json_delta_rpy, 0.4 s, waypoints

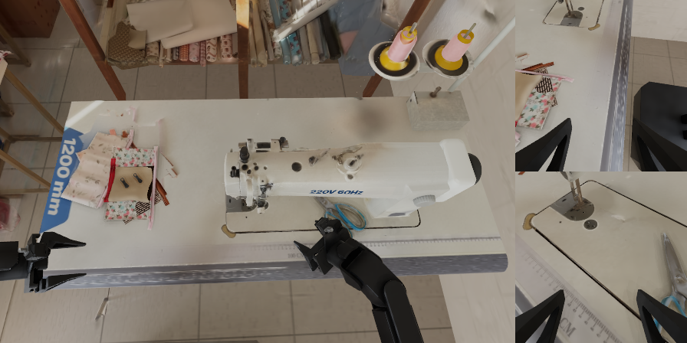R 593 -353 44, 58 53 -62, 66 -75 -1, 74. L 528 156 118, 15 -77 -62, -98 -19 0, 61. Base. Camera 424 -201 827, 40 -3 -92, -2 -100 3

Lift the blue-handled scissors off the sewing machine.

{"right": {"position": {"x": 21.0, "y": -113.1, "z": -2.7}, "rotation": {"roll": 0.4, "pitch": -0.6, "yaw": -2.0}}, "left": {"position": {"x": 0.1, "y": -0.1, "z": 0.1}, "grip": 0.62}}
